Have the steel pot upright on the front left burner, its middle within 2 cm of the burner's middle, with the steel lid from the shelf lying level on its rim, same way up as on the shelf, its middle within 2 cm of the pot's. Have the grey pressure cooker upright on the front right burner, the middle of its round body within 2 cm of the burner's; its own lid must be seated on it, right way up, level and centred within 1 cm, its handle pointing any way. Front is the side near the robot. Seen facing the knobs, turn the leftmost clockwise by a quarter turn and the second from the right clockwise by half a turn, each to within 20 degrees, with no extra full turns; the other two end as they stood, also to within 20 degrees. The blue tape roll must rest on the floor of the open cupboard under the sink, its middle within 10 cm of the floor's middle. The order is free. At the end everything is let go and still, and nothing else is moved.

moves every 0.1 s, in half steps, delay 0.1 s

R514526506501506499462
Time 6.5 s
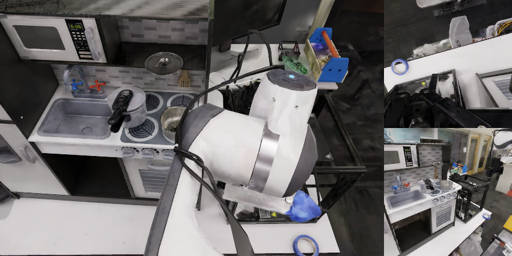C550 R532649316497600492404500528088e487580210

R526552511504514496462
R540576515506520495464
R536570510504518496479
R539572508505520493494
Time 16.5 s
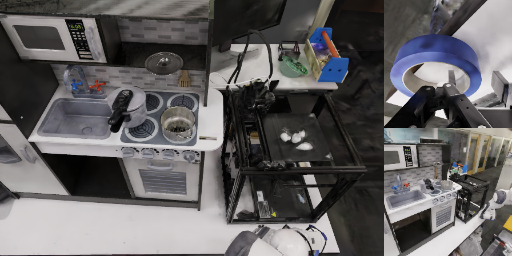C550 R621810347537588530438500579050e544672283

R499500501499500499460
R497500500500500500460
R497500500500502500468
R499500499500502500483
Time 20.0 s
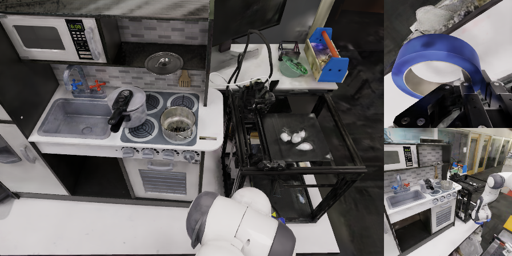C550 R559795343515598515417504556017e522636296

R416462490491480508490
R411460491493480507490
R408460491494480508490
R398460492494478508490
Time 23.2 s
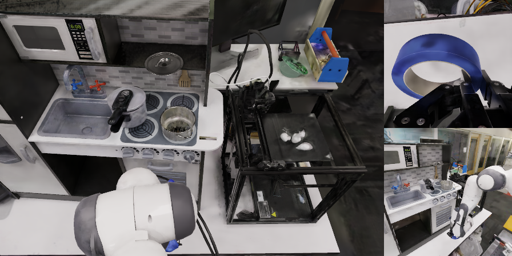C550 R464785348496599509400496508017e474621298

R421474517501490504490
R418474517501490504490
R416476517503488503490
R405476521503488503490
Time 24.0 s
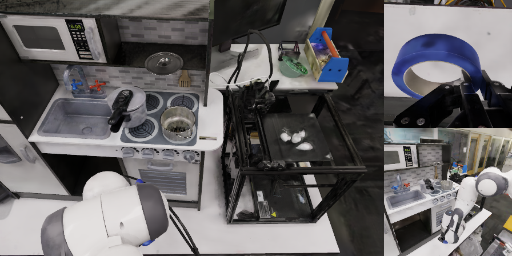C550 R438782352493599511400494496017e461622294

R426488526504490502490
R425492530506490503490
R420496534507490502490
R411496542507488502490
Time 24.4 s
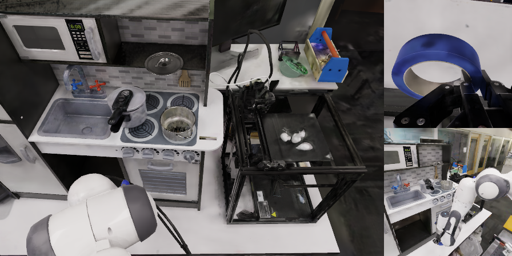C550 R426780355491599514401493490017e455623292

R426498537506490500490
R426500543507490502490
R424500550510490502490
R418500558510490502490
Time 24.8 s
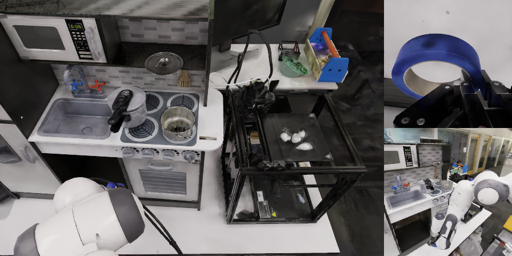C550 R415779359490598517401493485017e450626291

R432500550507492502490
R433502558510492502490
R433502566513492502490
R431502576515490502490
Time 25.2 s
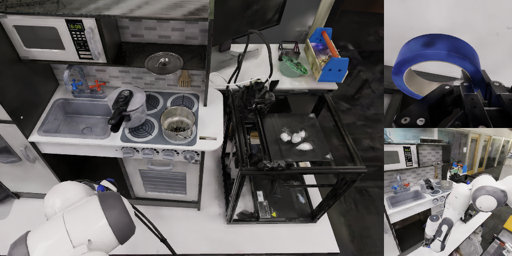C550 R406779366489597521402493481017e445630291

R442504564511492501490
R445506571514492501490
R449506581516494499490
R447506594518494500490
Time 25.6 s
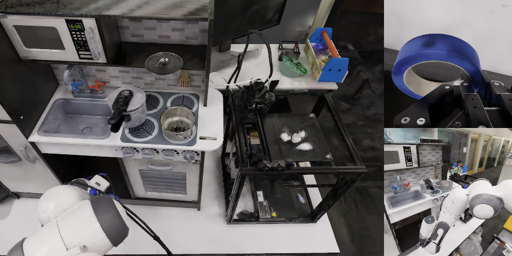C550 R399779374488596526403494478017e442635291

R455506578516494499490
R460510584517494501490
R466510590520496501490
R468510605521496500490
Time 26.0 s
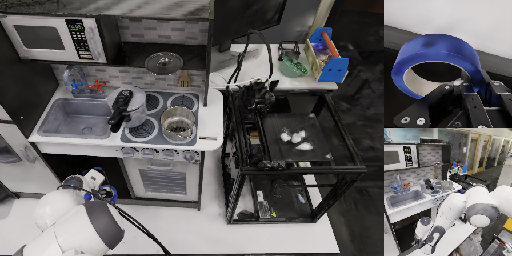C550 R393780384488593533403496476017e438643291

R473508589518496500490
R473510592520496501490
R474510591520496501490
R477508591520498501490
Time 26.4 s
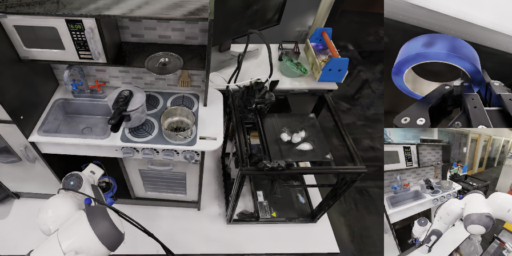C550 R390781397487590542403498475017e437654292

R480508585518498500490
R481508566513498499490
R484516544508496500490
R487522528506496500490
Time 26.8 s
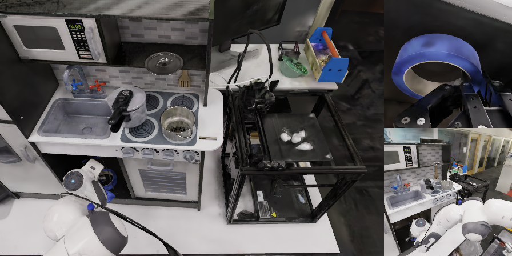C550 R388783406487587548403500475017e437663292

R493526519
R500518518
R500514518
R502512520
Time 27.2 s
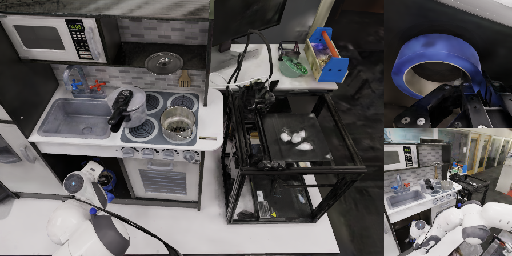C550 R387787406487586549403500474017e438669292

R503512519
R503514519
R505516517
R505512517
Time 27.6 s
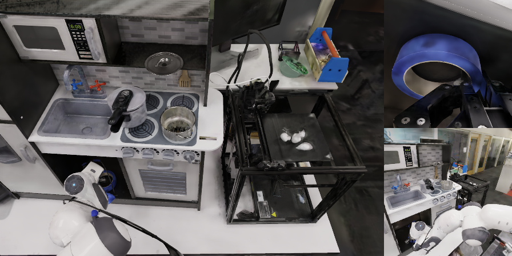C550 R387789406487586549403500474017e438671292

R505506517
R505504514
R505504514
R506504513
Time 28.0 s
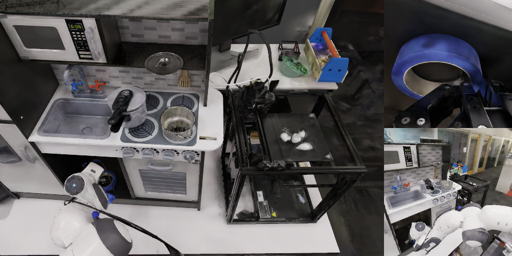C550 R387789407487586549403500474017e439673292

R506504513
R505502509
R504502504
hold
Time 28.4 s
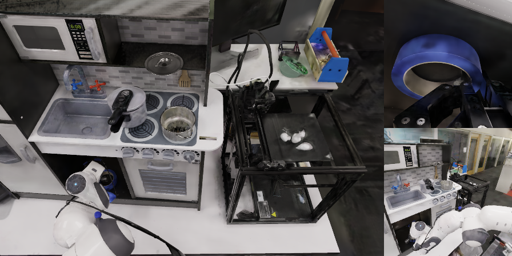C550 R387790409487586550403500474017e440674292

R500502497
R499502496
R499502496
R499502496
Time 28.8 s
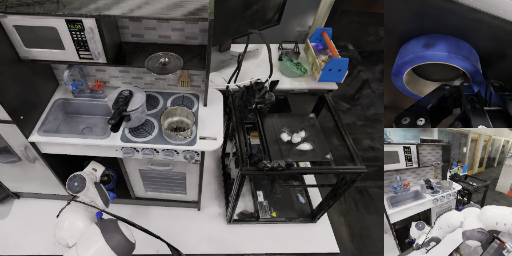C550 R387790409486586550404500474017e440675292

R499502496500500500540
R499502496500500500540
R499502496500500500540
R499498499500500500540
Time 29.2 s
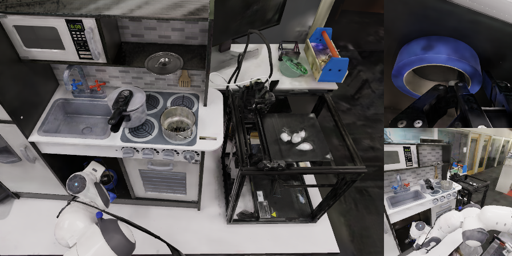C550 R388791408487586549404500474040e440675292

R499492501500500500528
R498490504500500500517
R498490504500500500505
R498490504
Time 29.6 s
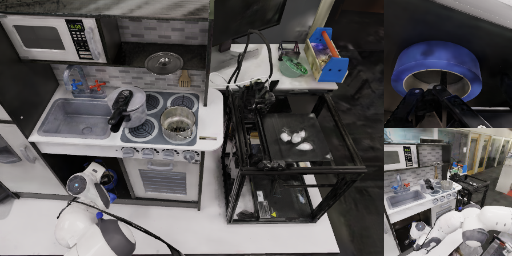C550 R387791408486586549404500474069e440675292

R500492503
R501494501
R503496500
hold
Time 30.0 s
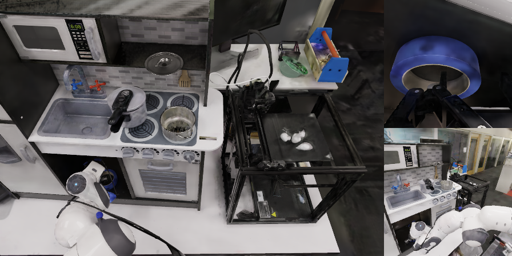C550 R387790409486586550404500474069e440675292

R503500497
R502502496
R504476483
R507448472
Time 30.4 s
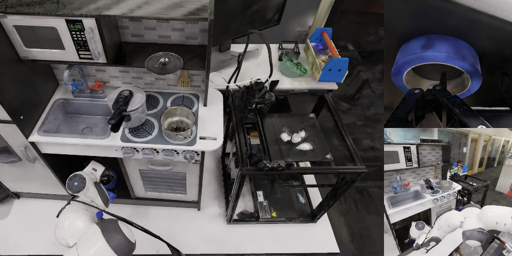C550 R387790409487586549404500474069e440672292

R511424458
R513408448
R530404414500496500500
R548404386500490500500
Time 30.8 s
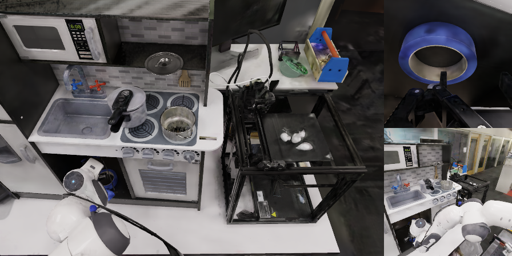C550 R387778406486585550403499474069e438659292

R566402367500488500500
R561428391499490499500
R565420393496492498500
R569404403497494500500
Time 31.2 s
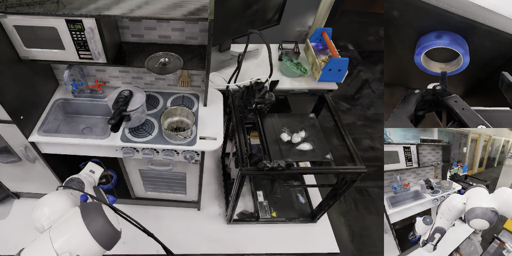C550 R394767392483585549405498469069e438638289

R576388405497494500500
R582370412496496501500
R586360417
R565392438
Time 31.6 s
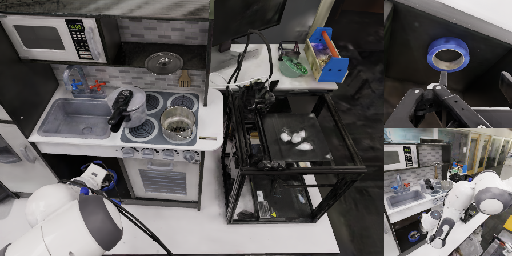C550 R402752381481586547405497468069e444620284

R565390447496502501500
R566388451493504501500
R572374457492506500500
R578358461492508500500
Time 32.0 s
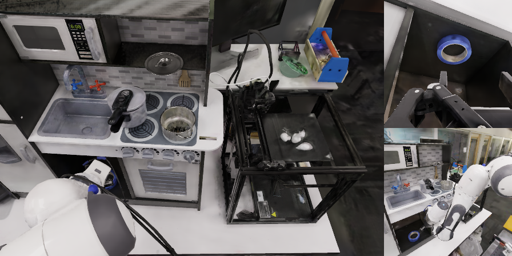C550 R410736375482587545405496469069e454603275

R581346464492508500500
R580344466490508501500
R577346468490510501500
R575348473492512500500
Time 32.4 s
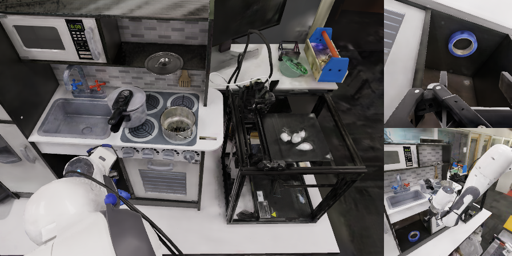C550 R420714371484590541404495474069e466590262

R572348481494514500500
R567350488499518501500
R564350502504524502500
R559352511507526502500
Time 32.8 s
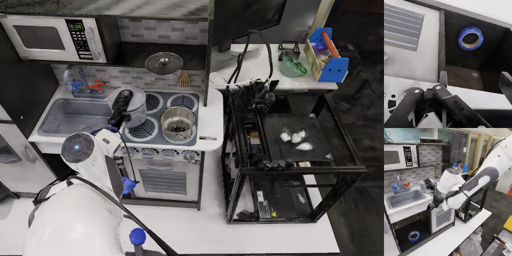C550 R429694369488591540402496479069e476582249

R551352529513532499500
R544350546518536500500
R532356568526540498500
R520364582528542499500
